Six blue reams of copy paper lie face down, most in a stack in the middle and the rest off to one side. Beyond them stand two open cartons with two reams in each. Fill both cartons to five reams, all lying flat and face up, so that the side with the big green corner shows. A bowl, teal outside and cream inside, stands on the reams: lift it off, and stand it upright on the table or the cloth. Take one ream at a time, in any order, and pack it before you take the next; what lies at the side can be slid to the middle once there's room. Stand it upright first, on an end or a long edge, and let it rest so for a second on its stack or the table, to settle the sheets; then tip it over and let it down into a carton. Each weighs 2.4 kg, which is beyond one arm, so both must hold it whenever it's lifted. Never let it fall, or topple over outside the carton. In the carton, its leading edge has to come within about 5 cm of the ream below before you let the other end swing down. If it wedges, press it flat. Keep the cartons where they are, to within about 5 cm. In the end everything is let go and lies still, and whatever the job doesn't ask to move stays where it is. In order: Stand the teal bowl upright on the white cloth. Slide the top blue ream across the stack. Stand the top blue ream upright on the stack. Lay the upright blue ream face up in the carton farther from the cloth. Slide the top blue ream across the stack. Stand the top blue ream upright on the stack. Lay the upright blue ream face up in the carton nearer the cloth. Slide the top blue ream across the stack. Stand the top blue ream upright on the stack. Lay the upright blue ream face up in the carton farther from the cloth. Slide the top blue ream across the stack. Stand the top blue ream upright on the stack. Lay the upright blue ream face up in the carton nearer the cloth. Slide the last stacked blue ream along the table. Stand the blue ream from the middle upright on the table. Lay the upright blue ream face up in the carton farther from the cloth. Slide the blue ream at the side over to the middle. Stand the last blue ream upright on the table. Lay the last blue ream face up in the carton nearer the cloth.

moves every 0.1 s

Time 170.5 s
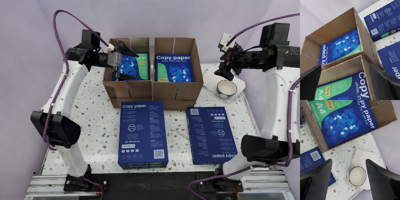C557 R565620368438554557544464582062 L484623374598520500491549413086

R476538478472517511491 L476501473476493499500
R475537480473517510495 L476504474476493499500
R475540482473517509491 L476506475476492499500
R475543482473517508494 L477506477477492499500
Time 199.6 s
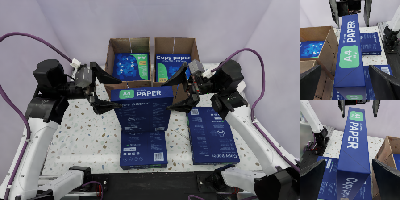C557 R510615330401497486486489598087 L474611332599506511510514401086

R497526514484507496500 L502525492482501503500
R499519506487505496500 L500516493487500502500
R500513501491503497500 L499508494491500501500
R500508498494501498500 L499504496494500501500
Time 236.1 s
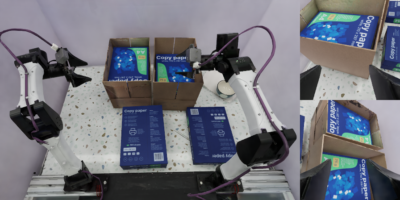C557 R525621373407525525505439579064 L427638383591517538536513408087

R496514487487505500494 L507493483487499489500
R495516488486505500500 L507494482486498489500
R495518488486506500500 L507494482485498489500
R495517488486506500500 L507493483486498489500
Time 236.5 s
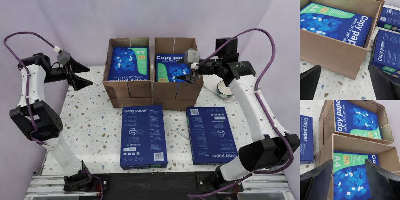C557 R524625369408529528510450586061 L428642380592517536538494408087

R495522484483508499494 L507496483485497489500
R495524481481510499494 L508503479482497488500
R495530477478512499492 L509508477480496488500
R496532476476513500500 L508508479481496489500
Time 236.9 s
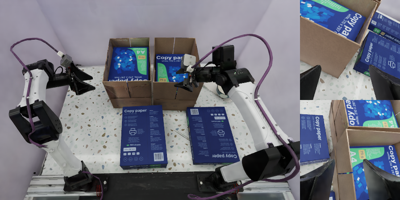C557 R524631361412536530517466592053 L431649374592517535539470413087

R496533477476514500493 L507511479480495489500
R496533478476515500495 L507512480481495489500
R496534479477516500492 L507515480480495490500
R496533479477516500495 L506516481481495490500
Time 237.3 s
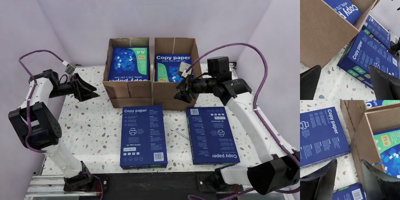C557 R524642352417546532530489595045 L434657367592517535538446425087

R496532480479517500493 L506516481481495490500
R496532481480517500500 L506518481480494491500
R495534482480518500492 L506519481480494491500
R495534484481519500495 L506519482481494492500
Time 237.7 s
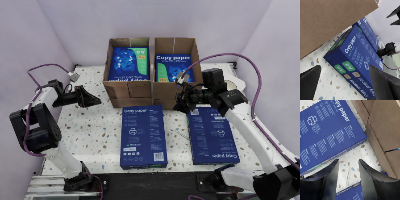C557 R524652343423555533545509589036 L437667360592516536535425444087

R495534486481520500492 L505520483481494492500
R495535487482520500495 L505523483481493492500
R495535490483521500492 L505524483481493493500
R495537493484522499495 L504524483481493493500
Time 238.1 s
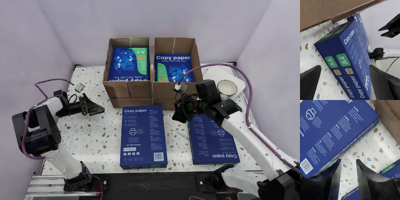C557 R524663335431564534561525575028 L440677353592516537530411466087

R494538498485523499492 L503523486481493494500
R494538502487524500495 L503524486481493494500
R494539509488525500492 L503523487482494494500
R494538514490525500495 L503520489485494495500
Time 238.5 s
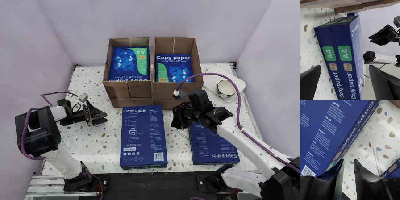C557 R523675332441572537576534556019 L442685347591518538524404488087

R493528517494519501500 L500513495490495496500
R493526517496517501495 L499512497492496497500
R493523516497515501495 L499509500495497498500
R492522515498513501500 L499509499495497498500
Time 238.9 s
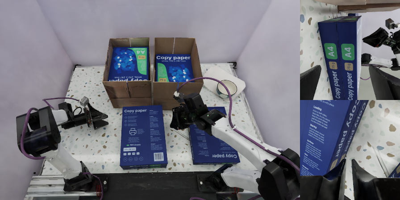C557 R522683334448575540584537539013 L442688345590518540521402498087

R493521513498512500500 L500509497495498498500
R494516511499509500500 L500507498496498499500
R494513511500507500500 L499507498497498499500
R494512510501506500500 L500507497497498499500
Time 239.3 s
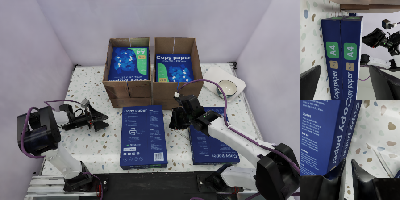C557 R522687336452577543587538530012 L443690345590519540520402502087

R495514509500505500500 L500507496496498498500
R495516507500505500500 L500508497496498498500
R495515508500505500500 L500508497496498498500
R495513508500504499500 L499507497496498499500
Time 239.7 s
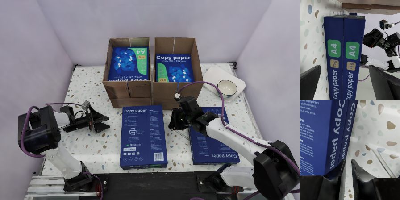C557 R522690337454577544589539524012 L443692343590519540518402507087

R495510507 L499505498
R495507507 L498503499
R495505506 L499502499
R495505506 L499502499
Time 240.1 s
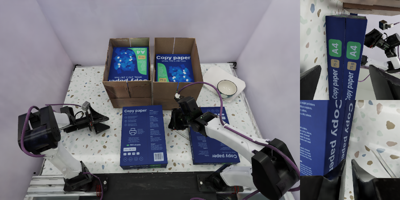C557 R521691337455578544590539522012 L443692343589520540518402509087

R495505505 L499502499
R496504505 L499502499
R497502504
R499499503
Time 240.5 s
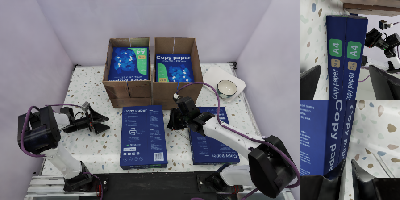C557 R520692338456578545590538523012 L443693343589520541518402509087

hold
hold
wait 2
R494498501502498503500
R488497502504495507500
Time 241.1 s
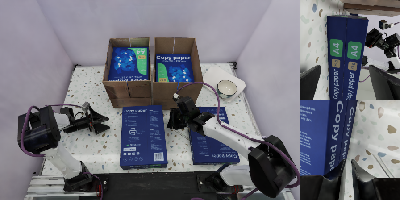C557 R520692339455577546589538523012 L443693343589520541518402509087

R483495503504495508500
R480495501502494508500
R480493500501494507500
R481491500501495508500
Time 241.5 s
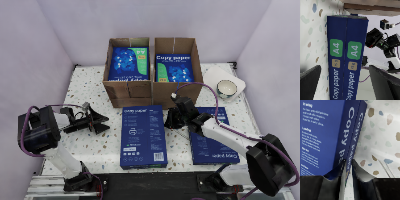C557 R516691340450573546587542527012 L443693343589520541518402509087

R482487501502495508500
R480483503503495510500
R473481504504494512500
R466479505505493514500
R459478506506492515500
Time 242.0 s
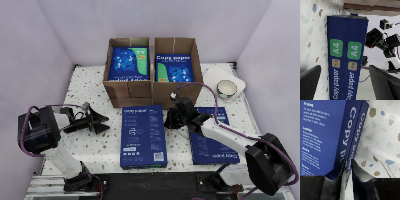C557 R515692340450573546586542528011 L443693343589520541518402509087

R452478506507491516500
R446476506508490517500
R441474506508489519500
R437471505507489520500
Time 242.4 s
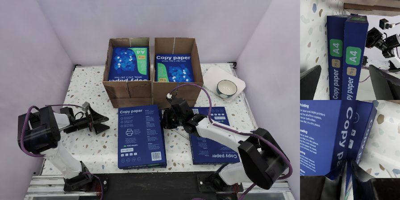C557 R510693341447570548585542531011 L443693343589520541518402509087

R436469505506489520500
R445470502504490518500
R454472500503491517500
R472477497502493513500
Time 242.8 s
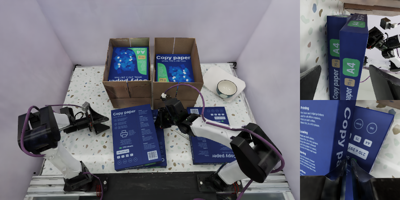C557 R503693343444567548583545534010 L443693343589520541518402509087

R483481496501495510500
R486483495500495509500
R491485494500496507500
R495487493499497506500
R498488493498497505500
R501490492498498504500
R503491492497498503500
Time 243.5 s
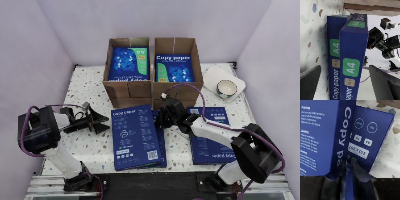C557 R503693342443567548582545534011 L443693343589520541518402509087

R506493492497499503500
R508496493497499501500
R509498492496500501500
R509499493496500500500
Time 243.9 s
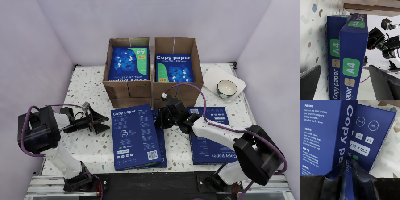C557 R504692341443567547582546534011 L443693343589520541518402509087

R509500494497500500500
R507500494497500500500
R507499495
R506499495
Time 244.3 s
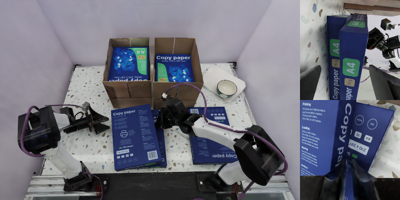C557 R504692341443568547582546534011 L443693343589520541518402509087

R506499495
R505499496
R504500497
R502501498
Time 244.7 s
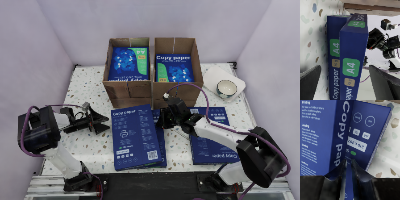C557 R506691340443568546582547533011 L443693343589520541518402509087

R500501498
R500501499
hold
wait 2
R502493498501500508505 L507499501502501500500
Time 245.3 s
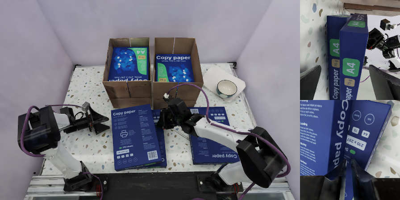C557 R506692340443569545582547533012 L443693343589520541517402509087

R504486494502501516505 L513499502503501501500
R506479492503501523511 L518498504504501501500
R502469495506501528508 L520494509508501502500
R497462498508499530514 L519492513509500503500
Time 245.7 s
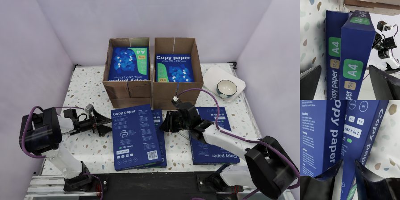C557 R511690336434559546574560530024 L448694341590518540515402511086

R496461497509497531509 L518491515510499502500
R497459495510495531514 L517491517509498502500
R499457494512493531509 L516491518508497501500
R499455492513491530516 L516492519507497500500
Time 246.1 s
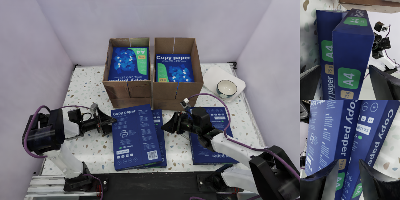C557 R514683333421538547556576533041 L454693342591515539513401509086

R500452491514490528510 L516494519505496499500
R500451489515486526518 L511496517505496500474
R500451487516484525511 L506495515506496501474
R497456486515480522519 L502495514506496502460
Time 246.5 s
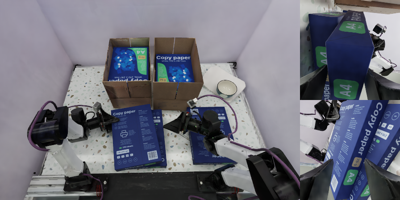C557 R515673331411514543534584544061 L457692344592512538509401509060

R493465484513476519512 L501498512506496503460
R486478486508473514517 L500501511505496503460
R481486489506472511509 L500503510504495504460
R476490494507471508514 L500503510504495504460
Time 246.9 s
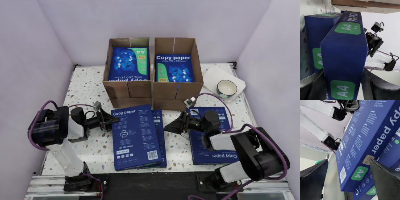C557 R513671328402502522512587548080 L457691344592511538508401508052

R474490498509472507508 L500503509503496504460
R480489497509479506506 L499495510506496504490
R487490495508486504500 L499487511509496505490
R494490496506493503500 L498479512512496506490
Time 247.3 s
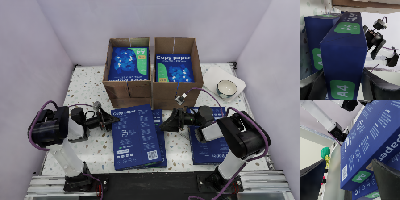C557 R509671327400497503499586552086 L457691344591512540510401507052

R495491499506496502500 L498471513515496506490
R495493502504498502500 L496464511515498505490
R495494503504498502500 L495459510516500503490
R495495504503499501500 L495454509518501503490
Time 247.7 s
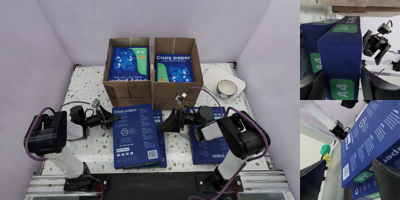C557 R508669326400495500496583555086 L458688346588516544517401503052

R496498503 L495449510521502502490
R498501502 L495444509524503502490
R500503501 L494439509527504501490
R500503502 L495435505530505501490
